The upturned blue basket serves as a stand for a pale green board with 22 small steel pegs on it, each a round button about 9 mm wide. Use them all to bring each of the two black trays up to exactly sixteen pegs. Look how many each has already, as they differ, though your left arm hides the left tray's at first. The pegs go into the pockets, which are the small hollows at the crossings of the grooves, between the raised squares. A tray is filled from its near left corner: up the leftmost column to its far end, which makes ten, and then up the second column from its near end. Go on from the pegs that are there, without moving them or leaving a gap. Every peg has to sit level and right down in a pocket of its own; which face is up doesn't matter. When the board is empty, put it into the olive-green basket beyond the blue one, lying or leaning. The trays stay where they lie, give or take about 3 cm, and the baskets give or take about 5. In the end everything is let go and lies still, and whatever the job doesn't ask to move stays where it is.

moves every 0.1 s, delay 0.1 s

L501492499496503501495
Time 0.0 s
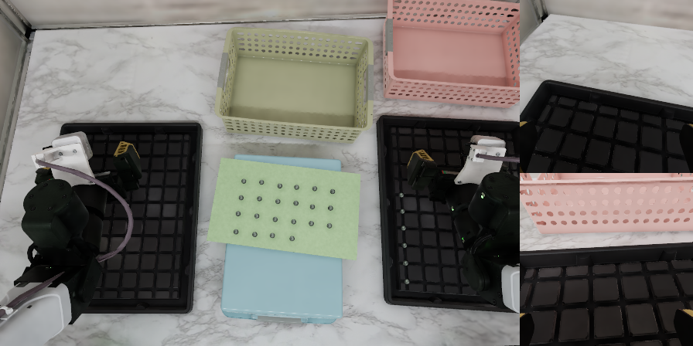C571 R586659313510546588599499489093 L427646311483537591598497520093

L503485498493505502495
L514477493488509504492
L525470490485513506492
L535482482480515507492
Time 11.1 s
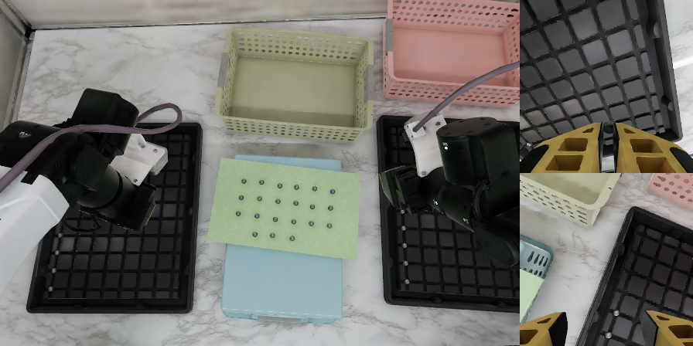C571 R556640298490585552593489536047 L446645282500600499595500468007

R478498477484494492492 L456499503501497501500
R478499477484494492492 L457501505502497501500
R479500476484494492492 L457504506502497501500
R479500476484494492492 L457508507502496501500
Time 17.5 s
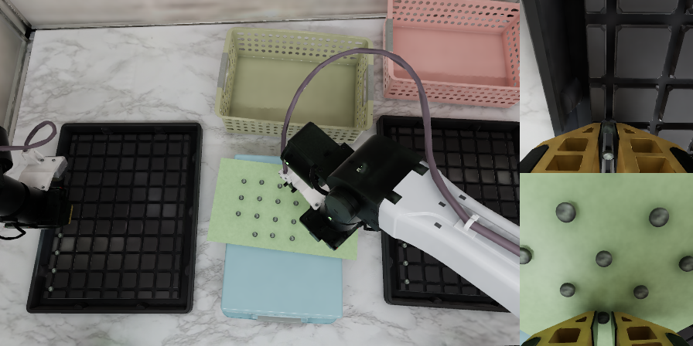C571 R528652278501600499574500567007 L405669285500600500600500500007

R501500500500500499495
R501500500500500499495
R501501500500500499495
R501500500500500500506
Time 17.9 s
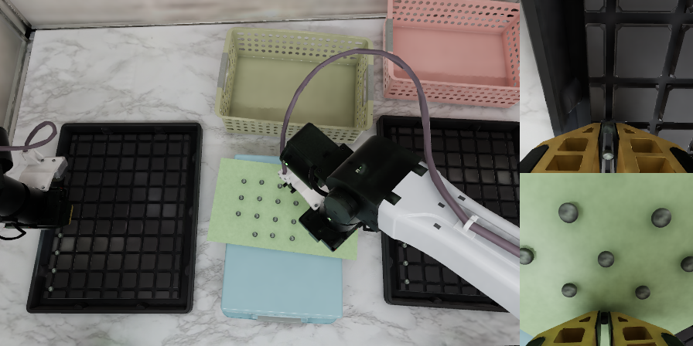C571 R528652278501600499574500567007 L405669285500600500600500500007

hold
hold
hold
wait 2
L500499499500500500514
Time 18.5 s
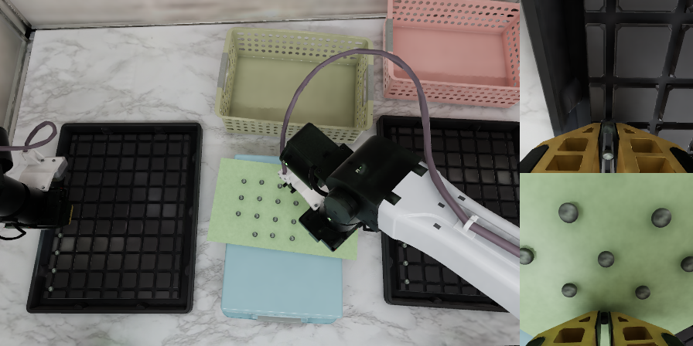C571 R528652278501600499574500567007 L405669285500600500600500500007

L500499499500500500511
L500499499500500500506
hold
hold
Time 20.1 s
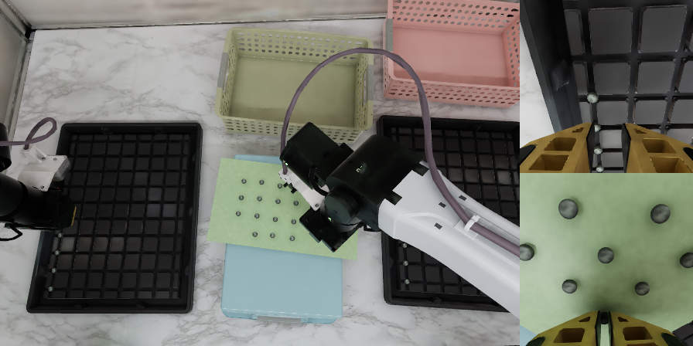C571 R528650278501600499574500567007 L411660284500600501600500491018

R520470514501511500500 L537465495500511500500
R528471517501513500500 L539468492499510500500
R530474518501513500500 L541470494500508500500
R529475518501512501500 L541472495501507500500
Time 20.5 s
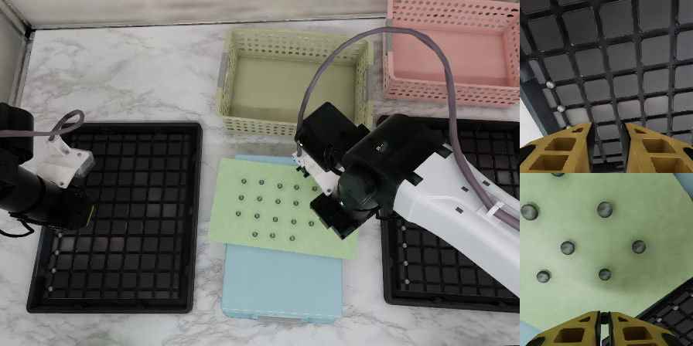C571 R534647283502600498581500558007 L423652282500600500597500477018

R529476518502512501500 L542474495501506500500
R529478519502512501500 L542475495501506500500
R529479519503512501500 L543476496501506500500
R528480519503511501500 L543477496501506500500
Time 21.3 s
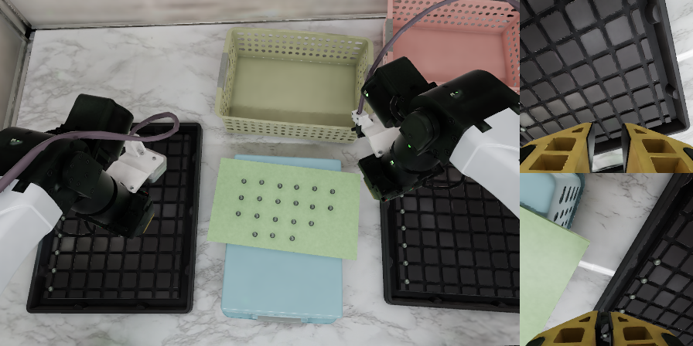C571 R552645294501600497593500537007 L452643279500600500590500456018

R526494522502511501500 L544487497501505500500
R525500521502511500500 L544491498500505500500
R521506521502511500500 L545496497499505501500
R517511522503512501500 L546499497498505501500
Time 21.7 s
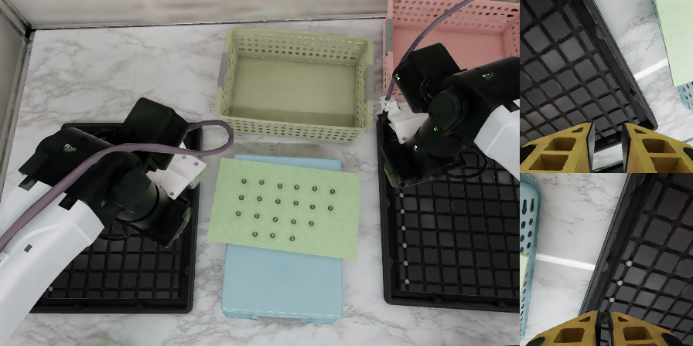C571 R560647298501600497597500526007 L467641278501600501585500447018

R516516521503512501500 L546499498499505501500
R514522516503513500500 L545501499499505501500
R511526513502513500500 L545503498500506501500
R508525512502512500500 L542505498500505501500
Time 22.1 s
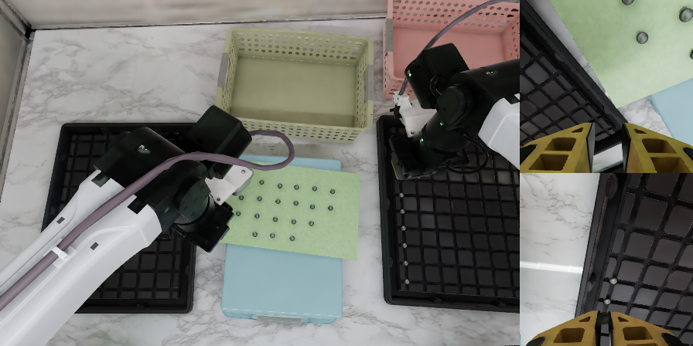C571 R564654301501600497599499516007 L481641276501600500580500439018

R506517513503510500500 L532504499500503501500
R506513512504510500500 L526506501500503500500
R506510511504510501500 L522508503501503500500
R506510510503510500500 L522510502501504500500
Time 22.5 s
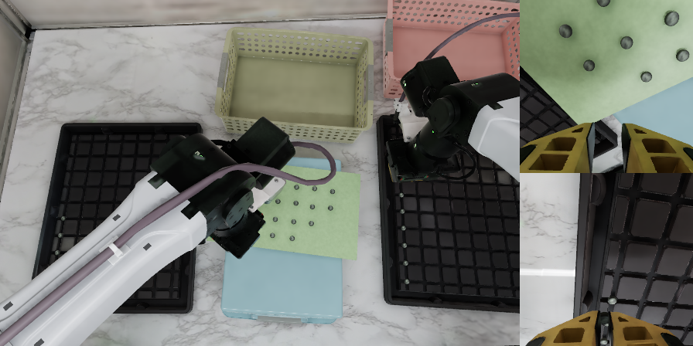C571 R564661302501600498600499508007 L489644275499600499576500435018

R506509509502509500500 L523509503501504499500
R505507509502508500500 L522507506502503498500
R505506507501507500500 L521506508503503497500
R506505507501507500500 L520506508503503497500
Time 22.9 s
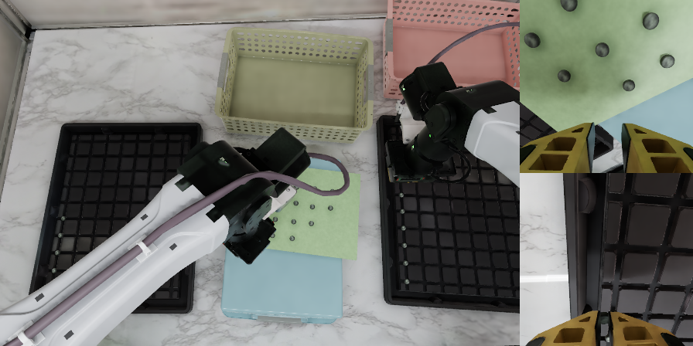C571 R565664303501600498600499502007 L492646273497600497573500432018

R506504507501507500500 L519507507503503497500
R506505506501506500500 L517509506503503497500
R505504505501506500500 L516509506503503498500
R505502505501505500500 L513508505502503498500
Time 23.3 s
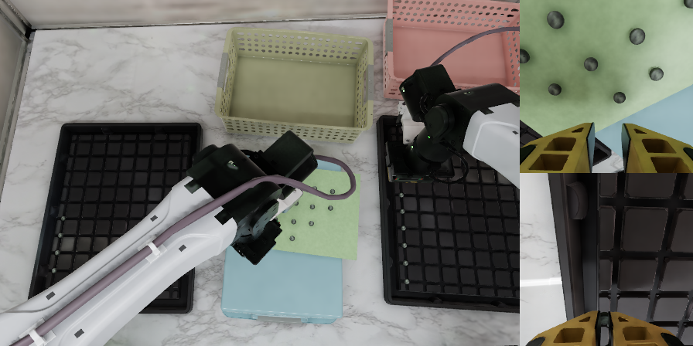C571 R565666303501600499600499498007 L494647274499600499572500431018

R505500505501504500500 L511508504
R504499506501503500500 L509508504
R504499505 L508508503
R504498505 L508508503
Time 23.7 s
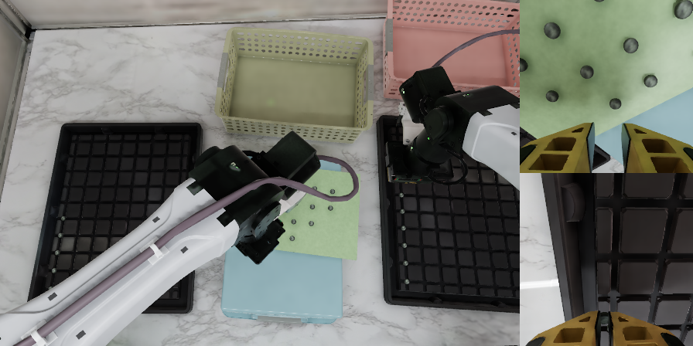C571 R566666304501600499600499497007 L495647274500600500572500431018

R504498505 L508508503
R502497504 L507507503
R500496504 L505504502
R499496504 L503500502
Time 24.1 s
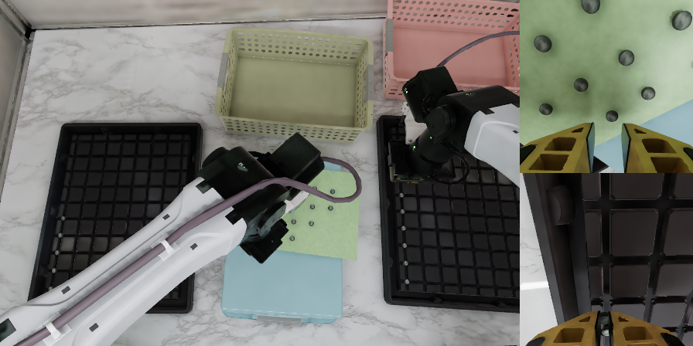C571 R567667304501600498600499495007 L497650274500600500571500429018

R499496504 L501498501
R499497503
hold
hold
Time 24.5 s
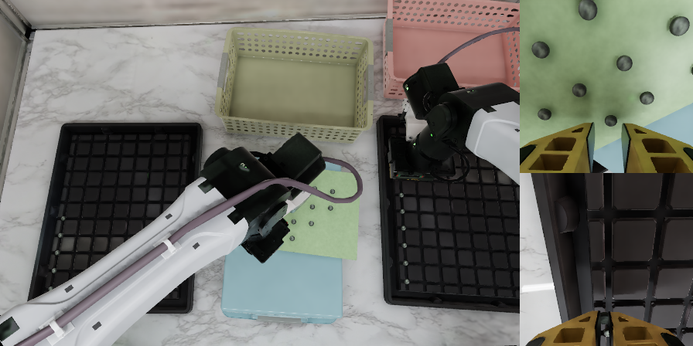C571 R566666305500600500600500495007 L497650275500600500571500429018

hold
R500500498
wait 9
R500502500 L501500500
R501504500 L501502500
R501505500 L501503500
R501507500 L502505500
R502508499 L502506500
R502509499 L501507500
R502510499 L501508500
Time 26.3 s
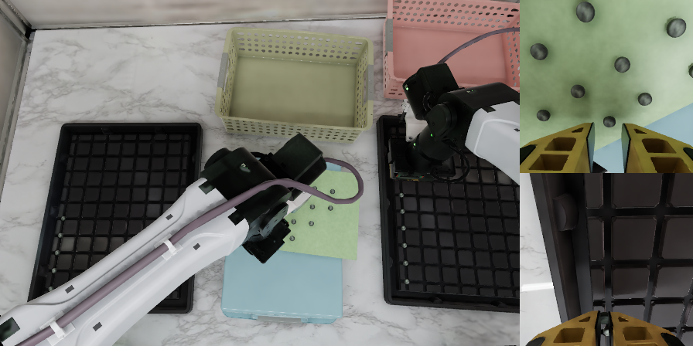C571 R567666305501600499600499495007 L497650275500600500570500429018

R503511499 L500508500
R503511499 L499509499
R503510500 L498509498
R502509500 L498509498
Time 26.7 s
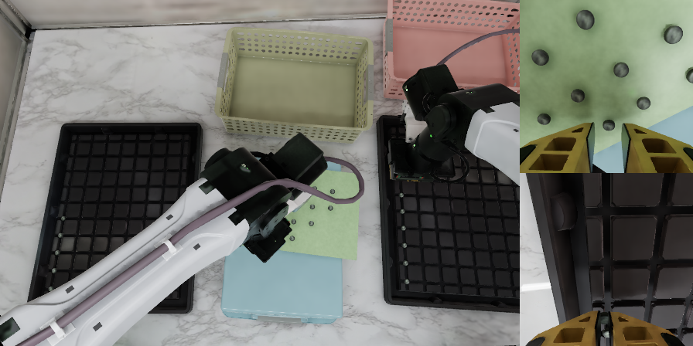C571 R567667305501600499600499494007 L498650275501600501570500429018

R502508500 L498508498
R502508500 L497508497
R502508500 L498507498
R502507500 L498506498
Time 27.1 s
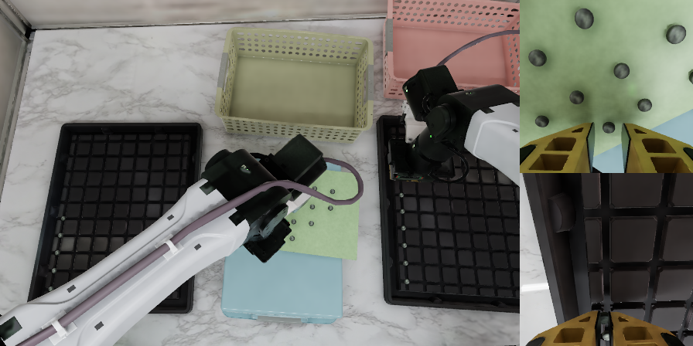C571 R567668304501600499600499494007 L497651275500600500570500429018

R501504500 L500503500
L500502500
hold
hold
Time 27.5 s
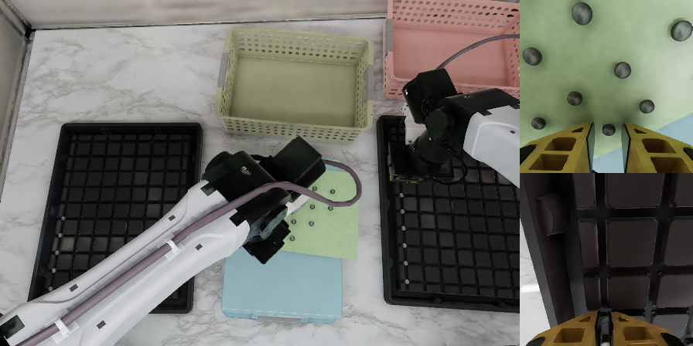C571 R567669305501600499600499494007 L497651275500600500570500429018

hold
hold
hold
R500499499500500500514 L500501500500499501495
R500499500500500500511 L500501500500499501495
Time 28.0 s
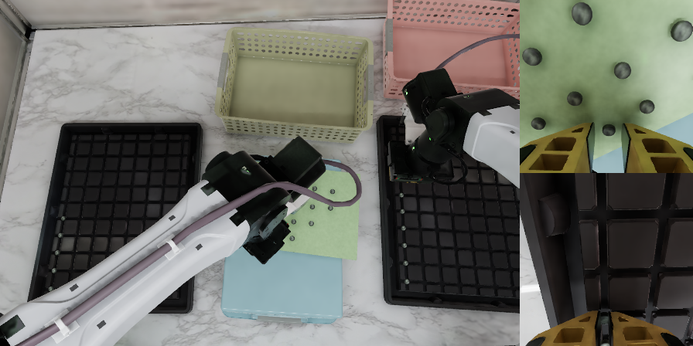C571 R567669305501600499600499494011 L497652275500600500570500429016

R500499500500500500506 L500501500500499500493
L500501501500499500494
L499501501500499500495
L499501501500499500495
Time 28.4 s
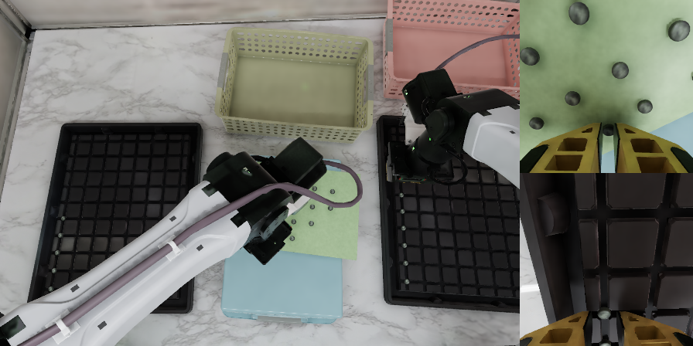C571 R567669304501600499600499495018 L497652274500600500570500429007

L499501501500500500495
L499501501500500500495
L499501501500500500506
hold
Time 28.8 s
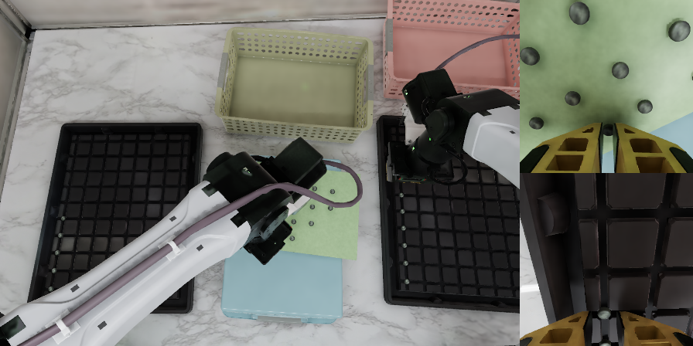C571 R567669304501600499600499495018 L497652274500600500571500429007

hold
hold
R500492500500497500500 L499496499
R500484500501495500500 L500492499
R499470500501491501500 L490478502500497500500
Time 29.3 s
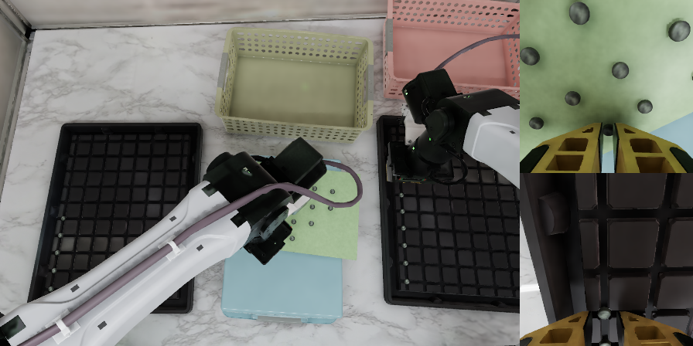C571 R567669304501600499600499496018 L497652274500600500571500429007

R498457501503488501500 L480465504500494500500
R496451502504488501500 L467463507500491500500
R495452499504488501500 L456465507500490500500
R494456496503489501500 L451467504501490499500
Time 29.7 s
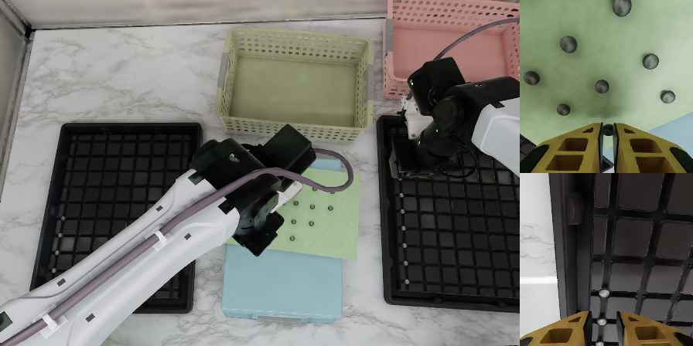C571 R567660305500600501600500506018 L491648278499600499576500435007

R496466494502492501500 L460470499501494499500
R492468492502492501500 L459476496501495500500
R487468491502491501500 L457481497500496500500
R483464492503490501500 L451484498500495500500
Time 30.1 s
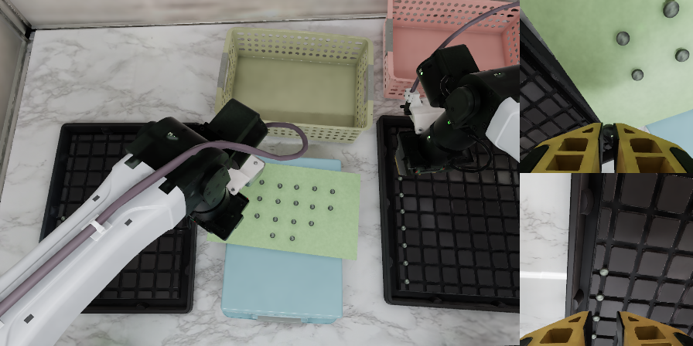C571 R566654304500600500599500513018 L479645281500600499583500444007

R485467494504491501500 L459482499501496500500
R483469492504492502500 L461483498502496499500
R482472490504492502500 L461484498502497499500
R477472489504491502500 L455486499501495499500
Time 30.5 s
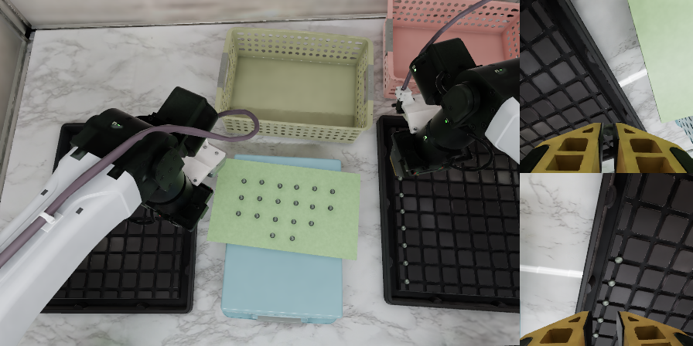C571 R562649302500600501598500521018 L466645283499600498588500452007

R480474491504492502500 L463485501502496499500
R479476491504492502500 L465487500502497499500
R479478491504492502500 L464489500503497499500
R475478489504491502500 L458490502503496499500
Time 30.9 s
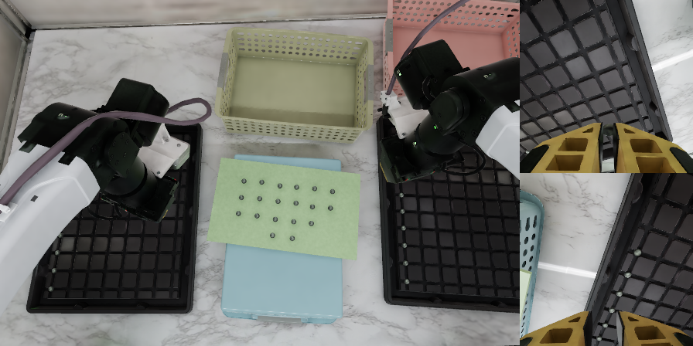C571 R556646299500600501596500529018 L454646285499600497592500460007

R478478491505493502500 L465488503504497499500
R478479491505493503500 L468490505505497499500
R478480491505493503500 L467493507506497499500
R475482490505492503500 L461496508505496499500
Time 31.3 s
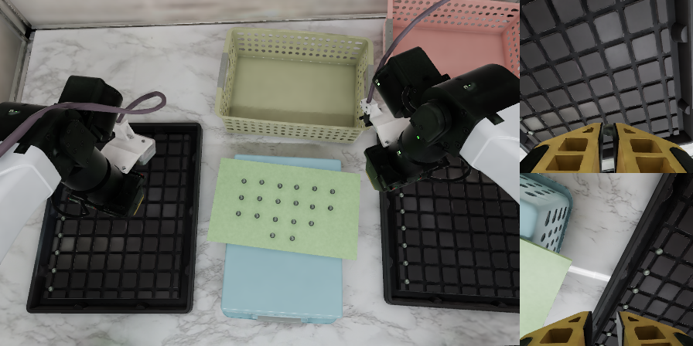C571 R550645296499600502593500537018 L442647286499600496595499468007

R479483491504493502500 L467494508505497499500
R478485491505494503500 L469498509505497499500
R478486491505494503500 L469503509504497500500
R475487490505493503500 L464508511503496500500
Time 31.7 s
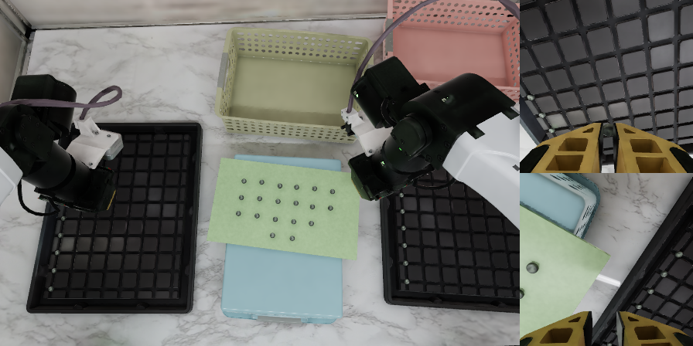C571 R543644293499600502590500544018 L430648289500600498597500477007

R479488492505494503500 L470508509502497500500
R479492493505494503500 L471511509503497500500
R479495494506494503500 L471513510503497500500
R476499493506493503500 L468516510503495500500
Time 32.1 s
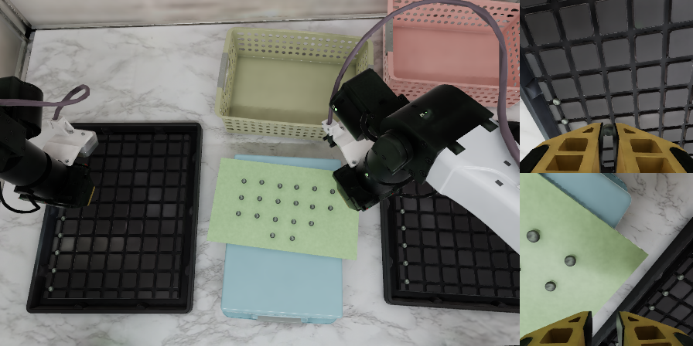C571 R538644290498600502586500551018 L419653291500600498599500484007

R479499494505494503500 L472514509503496500500
R483500497505495504500 L478513508503496500500
R487501499505495504500 L484511507503497500500
R489503499505495503500 L486511506503497500500
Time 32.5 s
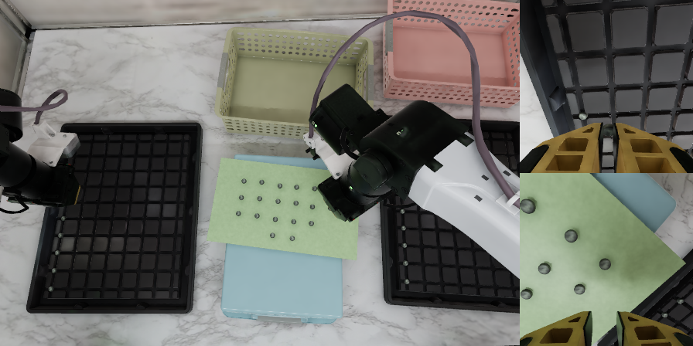C571 R533647288497600504583500556018 L411660292500600498600499492007

R488502499505494503500 L487510504503497500500
R488499499505494503500 L490507504503497500500
R490498500505495503500 L492504505503498500500
R492497501505497503500 L495501505
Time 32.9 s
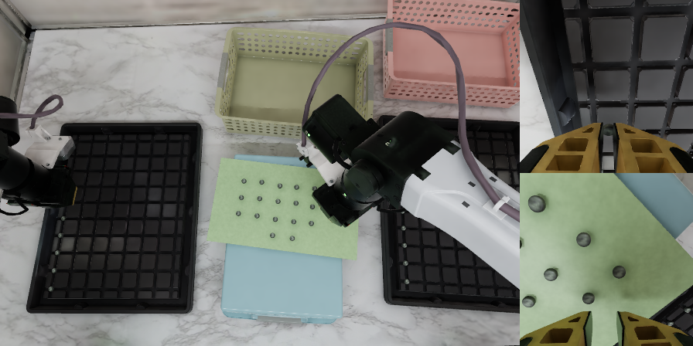C571 R531649286497600504580500560018 L408664293500600498600500496007

R493497501504497503500 L496501503502499500500
R493497501504497503500 L496502502502498500500
R493497500504496503500 L496503500
R493499499504496503500 L496505500502497500500
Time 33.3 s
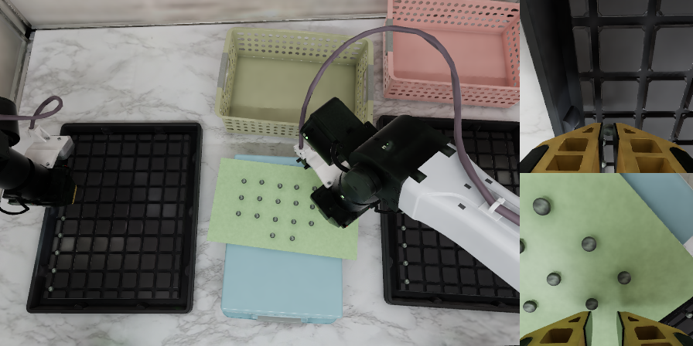C571 R531650286497600504579500561018 L407666293500600499600500497007

R493497499504497503500 L496502501502497500500
R493495500504497503500 L497499502
R493493501504498503500 L498496503
R494493501504498503500 L499495502
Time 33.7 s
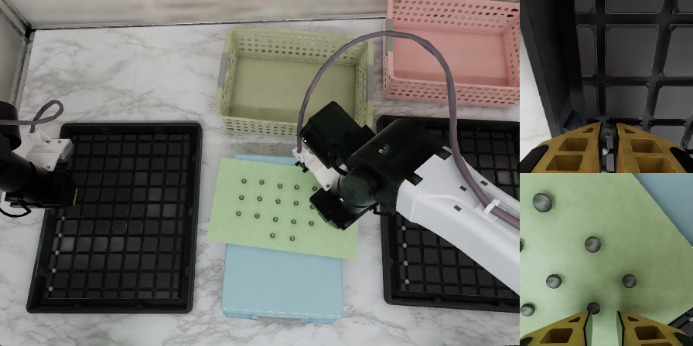C571 R531651286497600504578500562018 L406668293500600499600500499007

R494493501504498503500 L499495501
R494493501504498503500 L499495501
R495493501504499503500 L499495501
R497494501503500502500 L500495501
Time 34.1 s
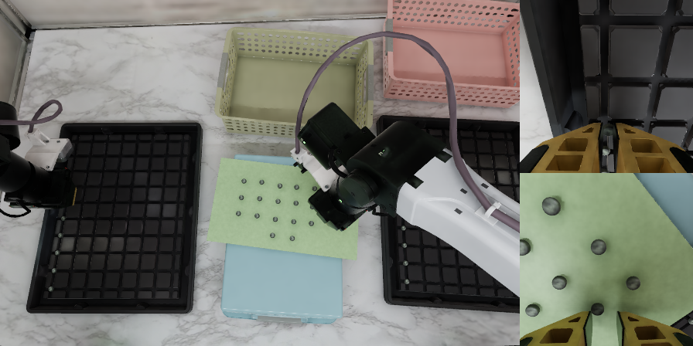C571 R530650286495600506577500564018 L406668293500600499600500500007

R499496501 L500495501
L500495501
L500496501
L500496501
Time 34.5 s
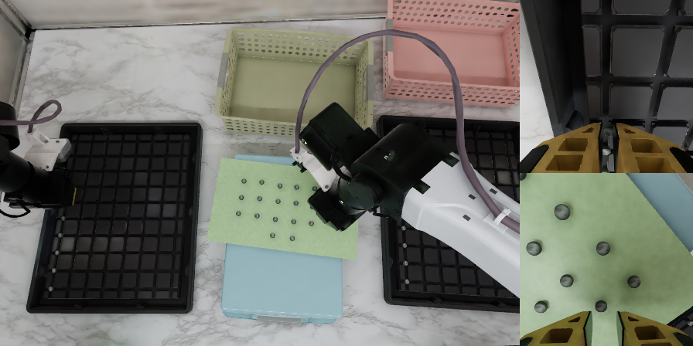C571 R529649286494599508577500564018 L405668293500600499600500500007

L500496501
L500496501
L500496501
L500497501
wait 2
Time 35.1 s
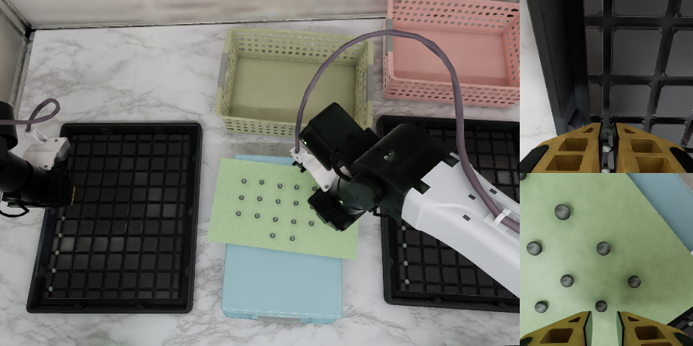C571 R529649286494599508577500564018 L405667293500600500600500500007

hold
R499503500 L500501500
R499505500 L500502500
R499506500 L500503500
R499507500 L499504500
R498507501 L499505500
R498507501 L499506499
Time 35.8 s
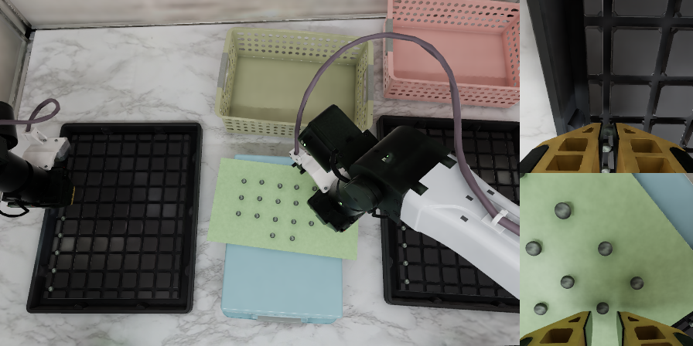C571 R529650286494599508577500564018 L405667293500600500600500500007

R499507501 L499506499
R499508501 L498507499
R499506501 L499507499
R499505501 L499507499
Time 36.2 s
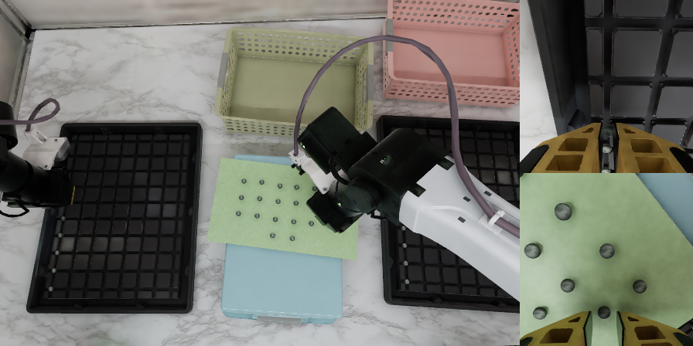C571 R529651286493599508577500564018 L405667293500600501600500500007

R500505501 L499506499
R500505500 L499506498
R500505500 L500506499
R500504500 L500505499
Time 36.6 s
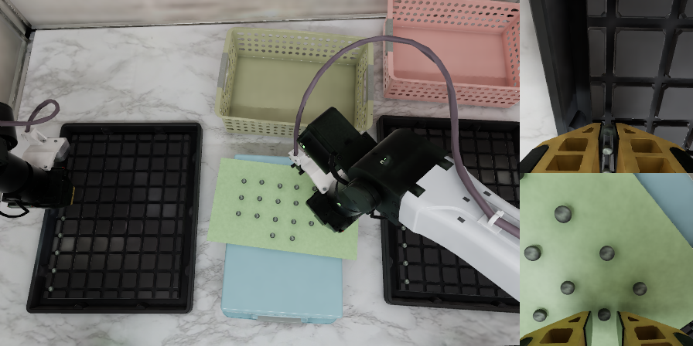C571 R529651286493599508577500564018 L405668293500600501600500501007

R500504500 L500504500
R500504500 L500503500
R500504500 L500503499
R500503500 L500503499
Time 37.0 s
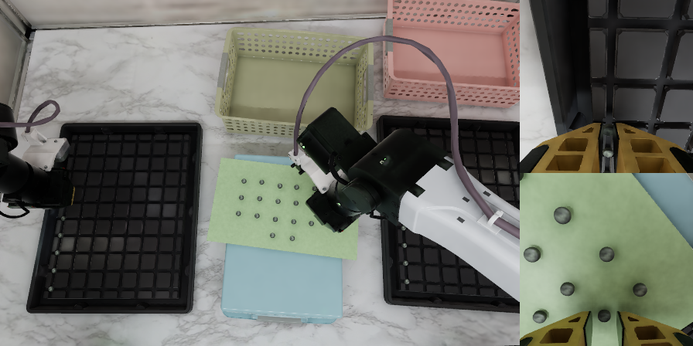C571 R529651286493599508577500564018 L405668293499600501600501501007

R500503500 L500503499
L500503499
L500503499
L500502499
hold
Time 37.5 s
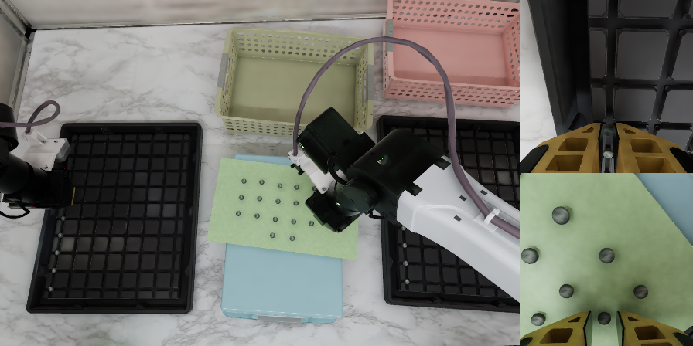C571 R529652286493599508577500564018 L405668293500600501600500501007

hold
hold
hold
R500501500499500500495 L501500500500500500514
R500501500499500500495 L501500500500500500511
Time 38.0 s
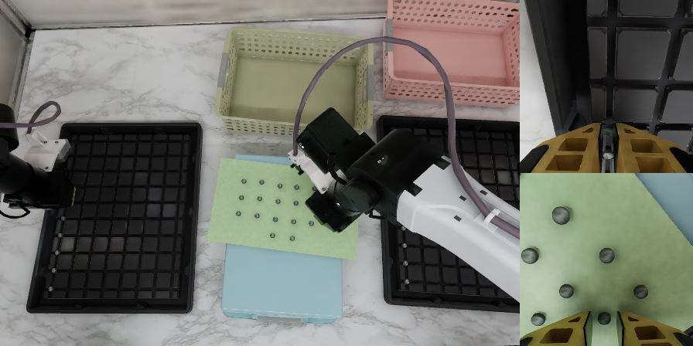C571 R529652286493599508577500564016 L405668293500600500600500500011

R500501500500500500493 L500500500500500500506
R501501500500500499494
R501501500500500499495
R501501500500500500495
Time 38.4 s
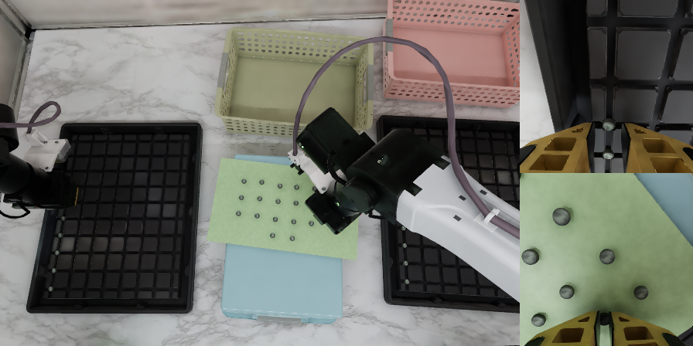C571 R528652286493599508577500564007 L405668293500600500600500500018

R500501499499500500495
R500501499499499500495
R501501499500500500506
hold
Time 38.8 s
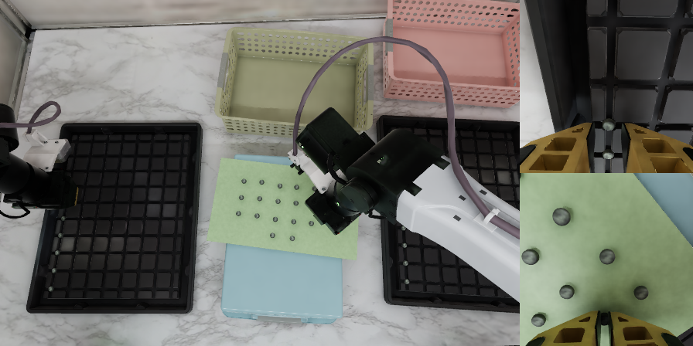C571 R528652286493599508577500564007 L405668293500600500600500500018

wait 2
R501496500 L503488499500503500500
R501492499 L507475499500505500500
R505480502500503500500 L522459497500509500500
R508468506500506500500 L536443496500512500500
